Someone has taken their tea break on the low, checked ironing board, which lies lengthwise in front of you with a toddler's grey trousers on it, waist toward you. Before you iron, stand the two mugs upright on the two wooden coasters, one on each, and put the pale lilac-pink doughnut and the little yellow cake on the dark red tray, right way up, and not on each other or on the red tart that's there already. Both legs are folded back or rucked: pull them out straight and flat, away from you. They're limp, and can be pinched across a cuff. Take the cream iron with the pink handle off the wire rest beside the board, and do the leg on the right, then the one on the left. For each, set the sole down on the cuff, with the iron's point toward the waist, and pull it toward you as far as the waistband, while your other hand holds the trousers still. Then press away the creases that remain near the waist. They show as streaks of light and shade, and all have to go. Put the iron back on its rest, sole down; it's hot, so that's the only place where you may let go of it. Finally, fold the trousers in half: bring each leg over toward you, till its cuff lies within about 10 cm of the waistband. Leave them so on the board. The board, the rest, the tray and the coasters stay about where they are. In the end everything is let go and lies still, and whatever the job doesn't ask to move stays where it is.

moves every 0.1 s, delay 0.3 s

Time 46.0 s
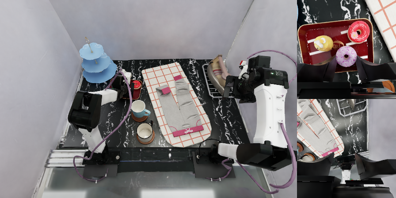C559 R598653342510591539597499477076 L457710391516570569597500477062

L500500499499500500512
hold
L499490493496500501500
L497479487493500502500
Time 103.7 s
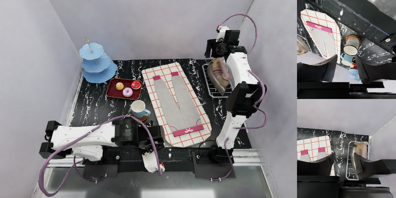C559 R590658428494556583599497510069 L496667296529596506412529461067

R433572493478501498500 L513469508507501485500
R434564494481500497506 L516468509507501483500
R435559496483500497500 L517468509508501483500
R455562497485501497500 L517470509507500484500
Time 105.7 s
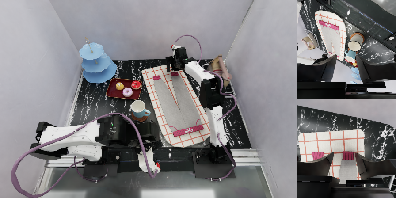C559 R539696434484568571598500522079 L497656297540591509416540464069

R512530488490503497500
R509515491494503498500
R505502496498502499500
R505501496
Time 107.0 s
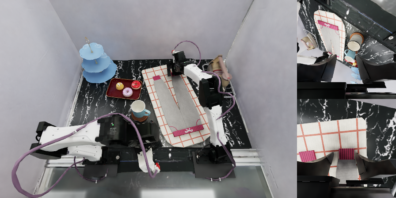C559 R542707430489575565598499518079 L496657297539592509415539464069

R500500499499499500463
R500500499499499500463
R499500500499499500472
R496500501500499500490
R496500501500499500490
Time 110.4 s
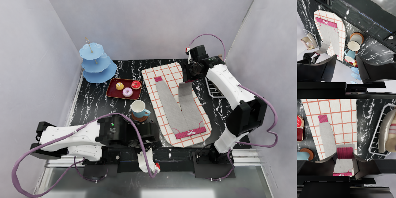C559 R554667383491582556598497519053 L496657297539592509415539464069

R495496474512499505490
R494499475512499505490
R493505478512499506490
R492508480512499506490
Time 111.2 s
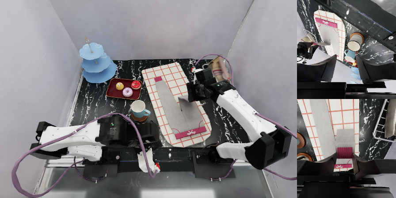C559 R559675356493583555598496520053 L496657297539592509415539464069

R487521500513499507490
R487522503513499508490
R486521505512498507490
R486518506511498507490
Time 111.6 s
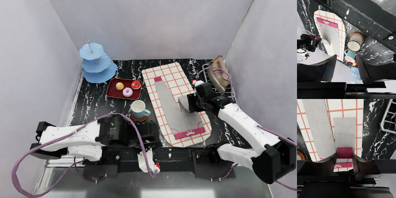C559 R561687347493583555598495520053 L496657297539592509415539464069

R486512508509498507490
R488513505506499506490
R488509506504499506490
R487506505504499505490
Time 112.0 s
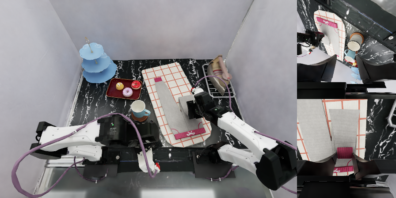C559 R562696343492581558598494521053 L496657297539592509415539464069

R487502506504498506490
R486500507504498506490
R486498508504498506490
R486497508505498506490
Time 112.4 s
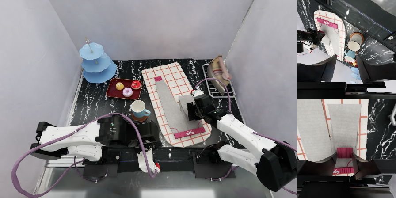C559 R562699343492580559598494520053 L496657297539592509415539464069

R487497508505498506490
R487496508504498506490
R488495507504498505490
R490495505503498504490
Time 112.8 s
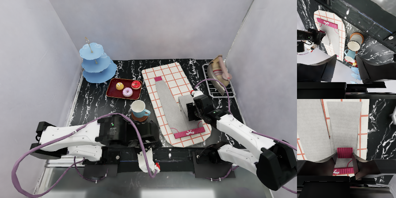C559 R562700343493580559598494520053 L496657297539592509415539464069

R493495504502499503490
R497496503
R501497502
R502497502
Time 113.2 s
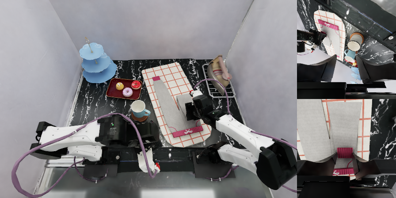C559 R559700344489579561598498522053 L496657297539592509415539464069

R502497502
R502497502
R502497502
R502497502
R502497502
R502497502
R502497502
R502497501
R501498501
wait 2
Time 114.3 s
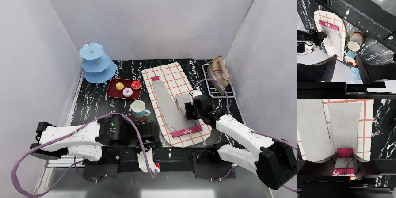C559 R558699344487578561598499522053 L496657297539592509415539464069

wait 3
R501500500500500500524
R501499500500500500524
R501500500500500499520
hold
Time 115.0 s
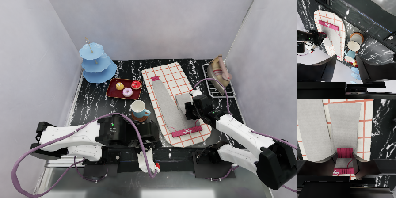C559 R558699344487578561598499522054 L496657297539592509415539464069

R503489494497500498500
R507478489495500497500
R500451501498500498500
R492432512502500500500
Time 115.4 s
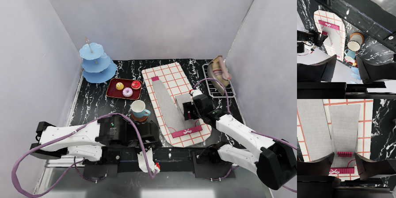C559 R558699344487578561598499522076 L496657297539592509415539464069

R476447535503499501500
R464473551502499500500
R457507559498499498500
R451522563498498497500
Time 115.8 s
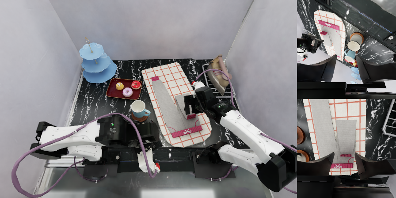C559 R556680349485574565598500522076 L496657297539592509415539464069

R450518566
R448505569506499501500
R446500574508499502500
R446505573506499502500
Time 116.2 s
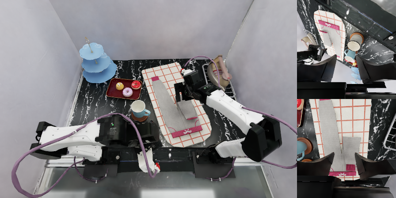C559 R544681366486578561597498524076 L496657297539592509415539464069

R448511569504499500500
R449513566
R448512566503499500500
R448513565503498499500
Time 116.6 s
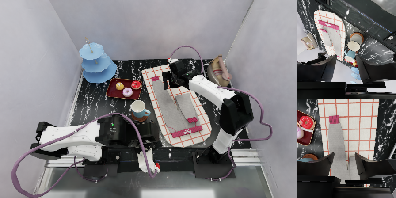C559 R529682389484575564597499526076 L496657297539592509415539464069

R459523551502499499505
R470536535500499498505
R486546513498499496500
R491544506500499497500
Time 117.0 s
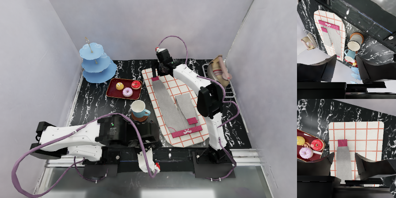C559 R512683415480569569596501527076 L496657297539592509415539464069

R495541500500499498500
R495540499
R496536498501499498500
R496531498
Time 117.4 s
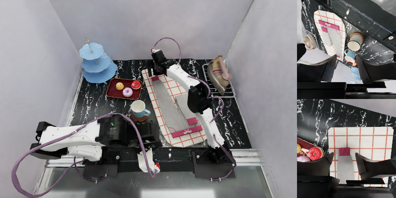C559 R507694421480571568596500527080 L496657297539592509415539464069

R495523499
R496522498501499498500
R496519497
R497518497
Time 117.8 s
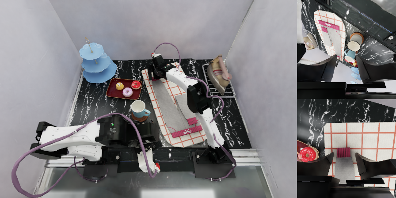C559 R508702420481571568596500527080 L496657297539592509415539464069

R497518496499500497500
R497518496499500497500
R498518496499500497500
R498517496499499497500
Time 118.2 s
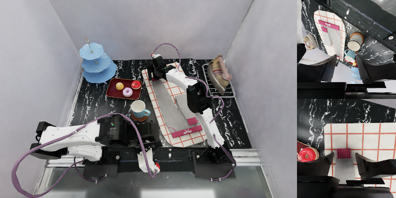C559 R507702421480570568596501527080 L496657297539592509415539464069

R498515496
R499511497
R500506499
R501501501
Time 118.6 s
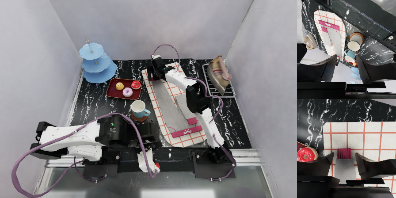C559 R507705420481571568596500527080 L496657297539592509415539464069

R502501500
R502501500
R502502500
R502502499
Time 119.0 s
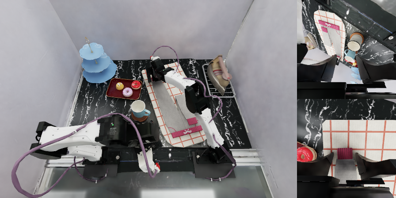C559 R506706420481571568596498528080 L496657297539592509415539464069

R502502499
R502502499
R502502499
R502502499
R502502499
R502501499499500500462
R502501499499501500462
R502501499499501499473
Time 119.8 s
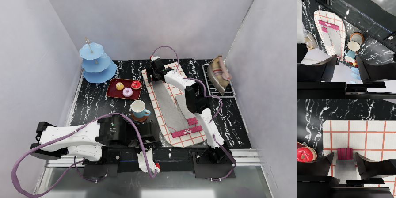C559 R506706420481571568596498528080 L496657297539592509415539464069

R501501498499500499490
R502501498499500499490
R502501499499500499490
R503493497497500498490
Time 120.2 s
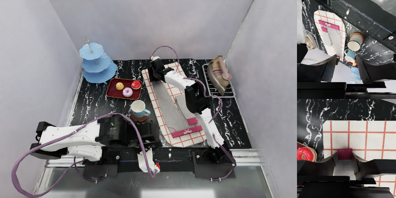C559 R506706420481570568596499528053 L496657297539592509415539464069

R504484495496500497490
R504471495496500498490
R501460498
R499451499502500501490
R498447497503500502490
R499445494505501503490
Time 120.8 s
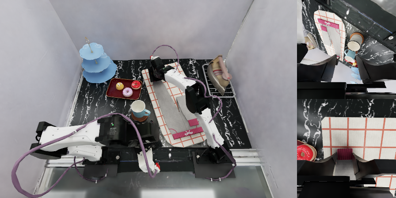C559 R507704418483574565596497528053 L496657297539592509415539464069

R501437491506501504490
R502430487507501505490
R501425482508501506490
R502428478508501505490
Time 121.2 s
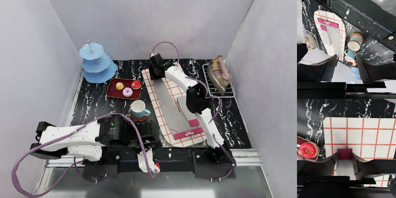C559 R509699416485577562596496528053 L496657297539592509415539464069

R501435475507501505490
R501441474506501505490
R502446472505501505490
R502448471505501505490
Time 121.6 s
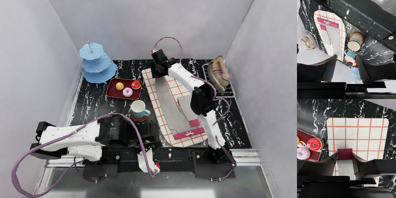C559 R511686411485576563596496527053 L496657297539592509415539464069

R503448469505501505490
R503450468506501505490
R503452466506501506490
R504456465505502506490
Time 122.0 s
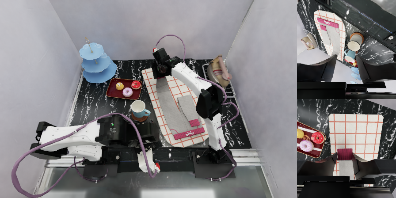C559 R514678402486577563596495527053 L496657297539592509415539464069

R504459465505502506490
R504464465505502506490
R504468464505502506490
R505472463505502506490
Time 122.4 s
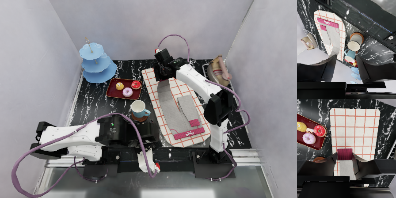C559 R516671392487577563596494527053 L496657297539592509415539464069

R505475463505502506490
R505479463504502506490
R504481464505502507490
R504486464505503507490
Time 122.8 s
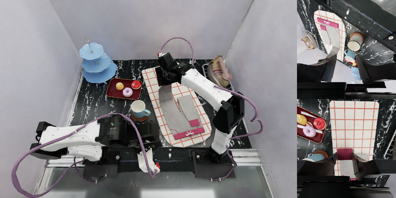C559 R520668380488577562596494527053 L496657297539592509415539464069

R504490463505503507490
R503494465505503507490
R503497467506503508490
R502503469506503509490
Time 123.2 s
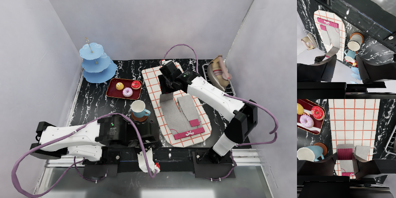C559 R523668367489579561596494526053 L496657297539592509415539464069

R501506471506503509490
R499510475506503509490
R497512478506504509490
R495516481506503509490
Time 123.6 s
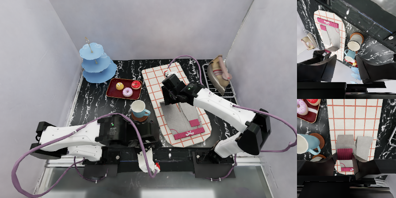C559 R528674353489580559596493526053 L496657297539592509415539464069

R494518484506503510490
R492521488506503510490
R491523491506503510490
R490521494505502508490
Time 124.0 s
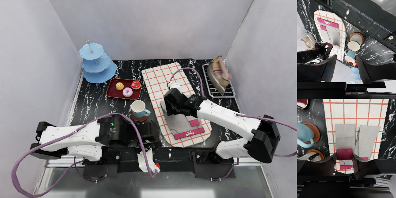C559 R531684343490580559596493526053 L496657297539592509415539464069

R490519497505502507490
R491512499505501506490
R494514497503500504490
R495512497501500503490
